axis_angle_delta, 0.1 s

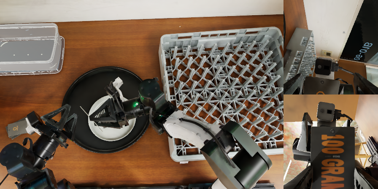R 217 136 229, -26 96 -4, -1 -4 -100, 48. L 237 212 236, 86 -51 -9, 15 9 98, 60. Camera 23 -7 900, 37 1 -93, -3 -100 -2

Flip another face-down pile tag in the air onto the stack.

right position: 4.3 1.5 -1.5; rotation: -0.09 -0.95 -0.29 19.7; gripper: 4.4
left position: 3.4 6.2 0.5; rotation: 0.23 0.43 0.87 17.2; gripper: 6.0
